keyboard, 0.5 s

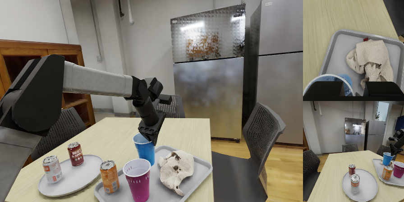R -24 295 548, 22 84 50, 84 9 -53, 5. Camera 453, -3 23 97, 99 11 0

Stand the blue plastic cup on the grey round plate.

> a56 r3 w26 k1 q7 x2
